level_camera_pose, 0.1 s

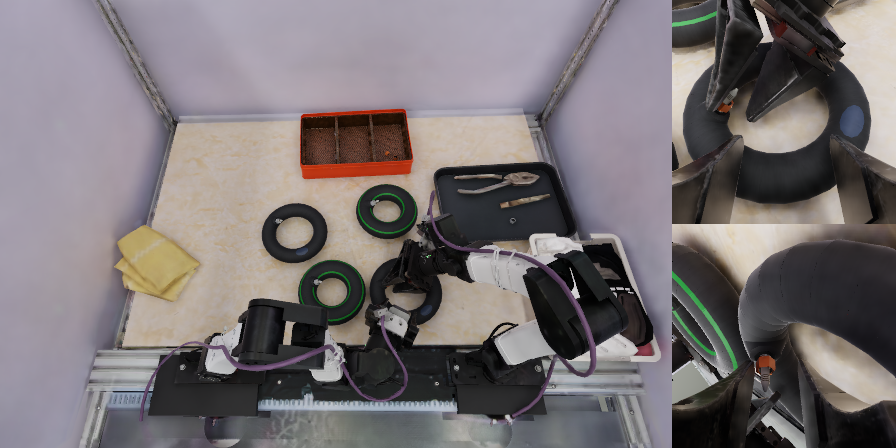R 101 936 350, -65 74 16, 71 67 -22, 33. L 113 925 284, 48 10 87, 88 -2 -48, 65. Camera 979, -3 88 48, 100 4 0
R525734338435574516571567478033 L528731321548510587588498452065

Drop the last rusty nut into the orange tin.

R524733339432572515567569471034 L525738320549515586586508450065
